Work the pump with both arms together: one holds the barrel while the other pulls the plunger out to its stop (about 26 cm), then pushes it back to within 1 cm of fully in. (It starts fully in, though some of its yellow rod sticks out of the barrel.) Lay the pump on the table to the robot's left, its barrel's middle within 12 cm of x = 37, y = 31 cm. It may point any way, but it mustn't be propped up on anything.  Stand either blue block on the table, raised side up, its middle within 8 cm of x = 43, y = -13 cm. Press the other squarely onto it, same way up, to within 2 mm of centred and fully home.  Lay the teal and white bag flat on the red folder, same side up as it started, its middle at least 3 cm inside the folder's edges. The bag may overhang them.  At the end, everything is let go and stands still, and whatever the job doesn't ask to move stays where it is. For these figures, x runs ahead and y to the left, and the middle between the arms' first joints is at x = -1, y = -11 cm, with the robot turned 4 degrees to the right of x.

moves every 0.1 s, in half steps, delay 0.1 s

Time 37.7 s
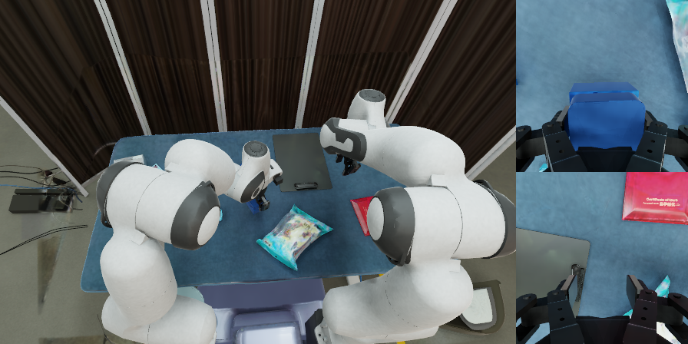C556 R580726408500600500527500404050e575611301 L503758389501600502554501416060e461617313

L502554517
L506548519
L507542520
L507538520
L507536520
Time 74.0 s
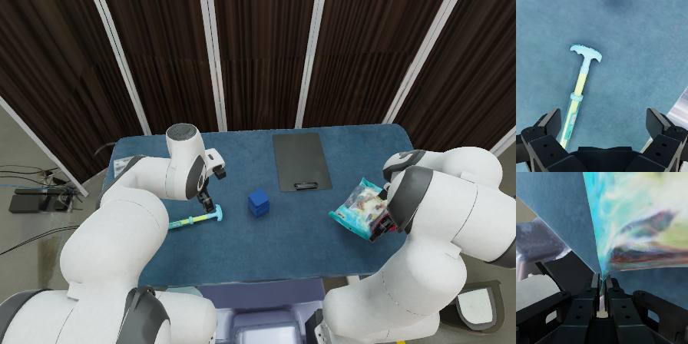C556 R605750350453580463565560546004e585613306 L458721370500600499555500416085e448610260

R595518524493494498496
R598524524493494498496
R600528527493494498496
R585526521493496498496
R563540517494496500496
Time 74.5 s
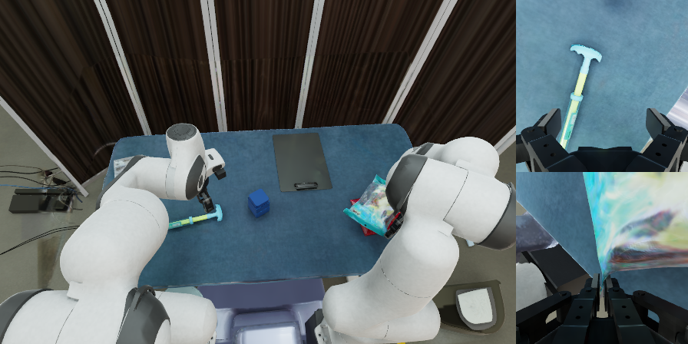C556 R620751354454580462566559547004e588617316 L458721370500600499555500416085e448610260

R539550514494496500496
R523556512
R516556515
R516554518
R517550520
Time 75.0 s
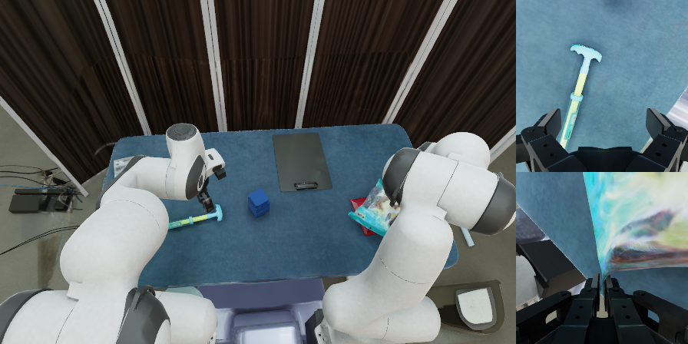C556 R625757354455579459565561546004e590622323 L458721370500600499555500416085e448610260

R519544518
R517542517
R516540518
R516542518
R513536518
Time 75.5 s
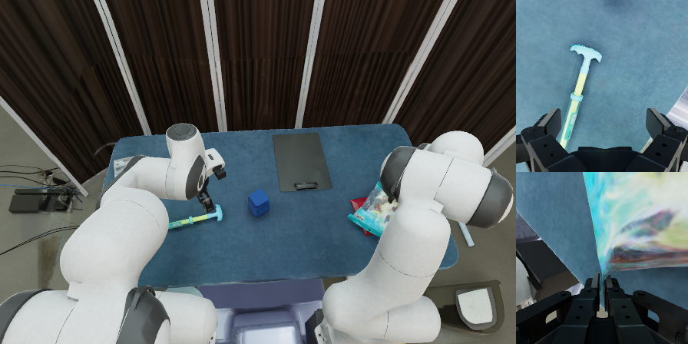C556 R625761354455579459565561546004e590624327 L458721370500600499555500416085e448610260

R513532518
R512526516
R512524516
R512522516
R512522516
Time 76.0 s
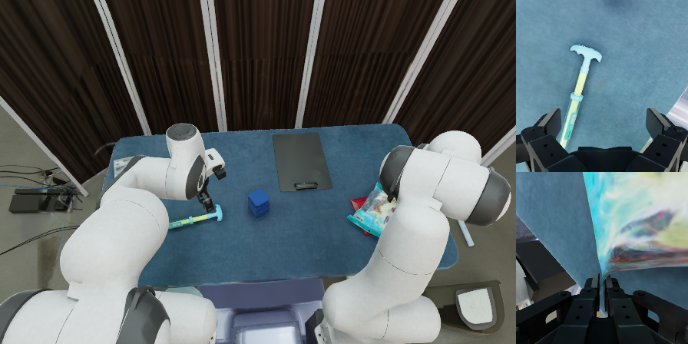C556 R626763354455579458565561546004e591625328 L458721370500600499555500416085e448610260

R510520515
R508514509
R504508505
R500504503
hold
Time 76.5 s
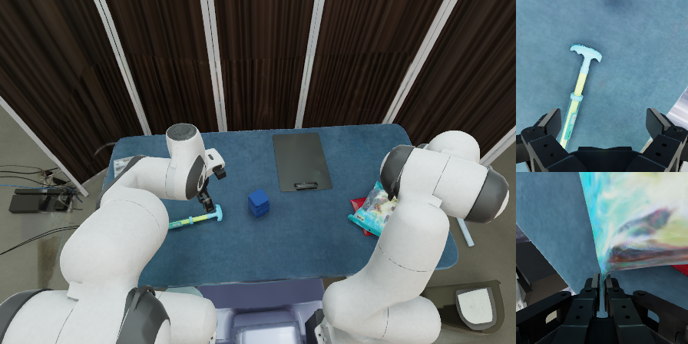C556 R627765356455579459565560547004e592627330 L458721370500600499555500416085e448610260

hold
hold
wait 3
R499500498500502500532
R499500498500502500532
R499500498500502500530
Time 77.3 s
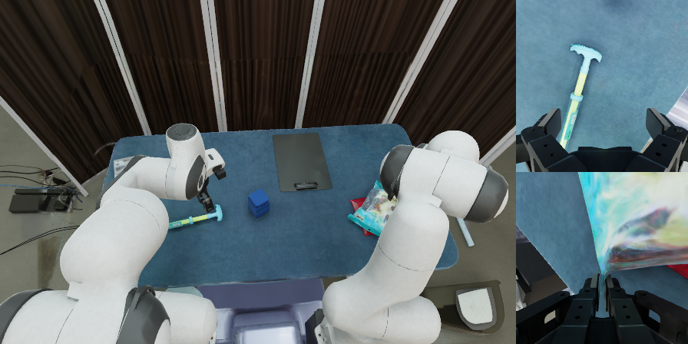C556 R627765356455580460565560547010e592627330 L458721370500600499555500416085e448610260

R500498497499500498521
R502498496499500498513
R502498496499500498505
R500498494
R500498494
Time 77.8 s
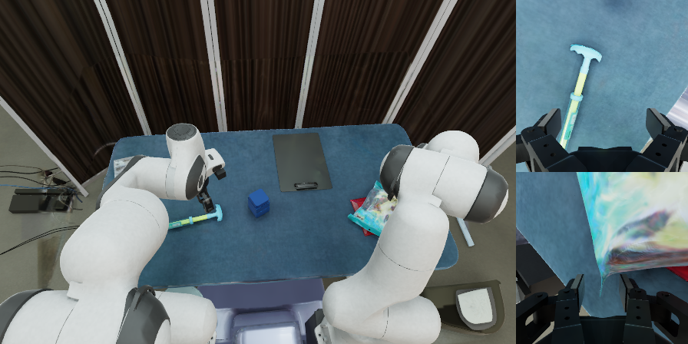C556 R627766357455580460565560547035e592627330 L458721369500600499555500416085e448610260

R500498494
R500498494
R500498494
R502498496
R502498496
R529460506
R557422514
R559376523
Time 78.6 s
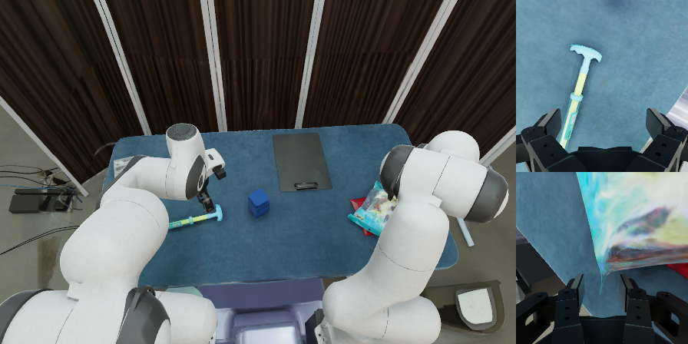C556 R628765356456580459565560546035e592626329 L458721369500600499555500416085e448610260

R551342528
R534324526
R520320523
R509370513
R504420505
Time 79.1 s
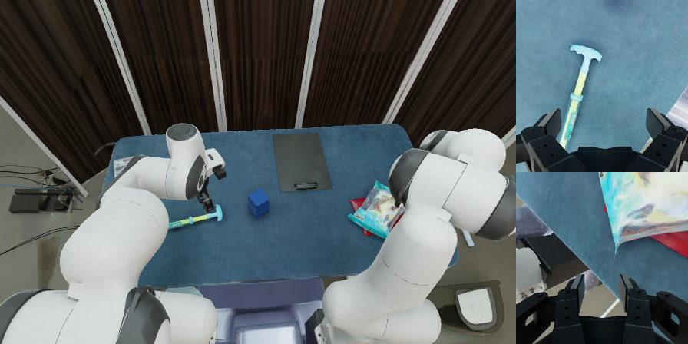C556 R636740361456581460566559547035e592621320 L458721369500600499555500416085e448610260

R500464497
R501488492494500505500
R502496496495500504500
R504498499
R505500503
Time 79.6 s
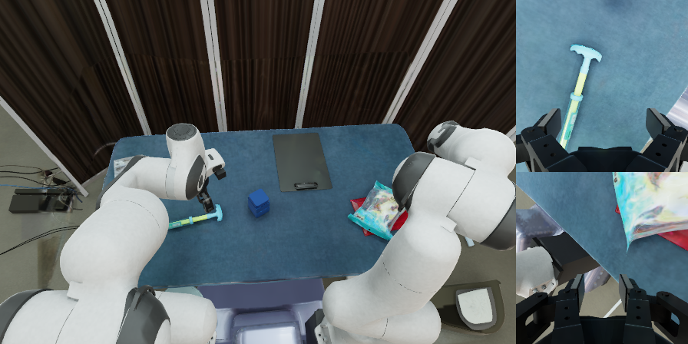C556 R636733361455580460565560546035e591618316 L458721369500600499555500416085e448610260

R504500505
R502500506
R501500504
hold
hold
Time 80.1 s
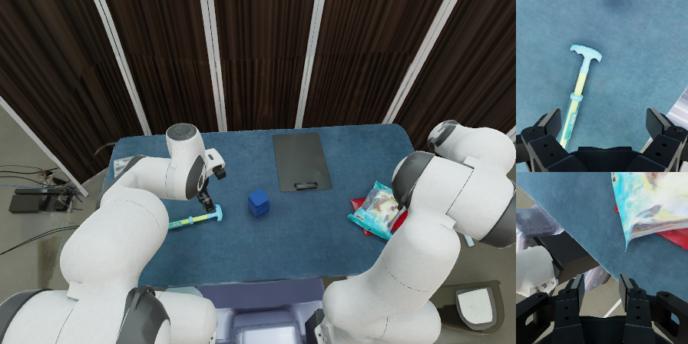C556 R637733361455580459565560546035e592619317 L458721369500600499555500416085e448610260

hold
hold
hold
hold
hold
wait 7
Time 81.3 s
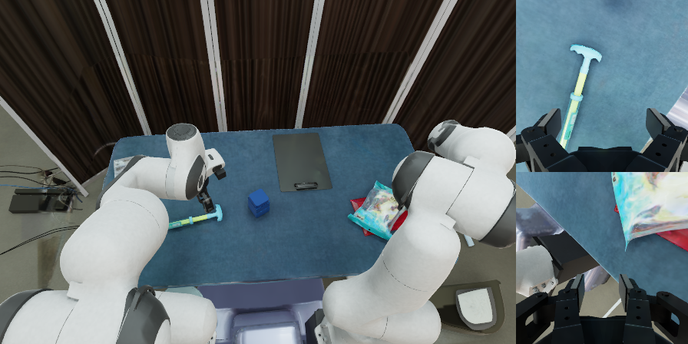C556 R637733361455580459565560546035e592619317 L458721369500600499555500416085e448610260

done
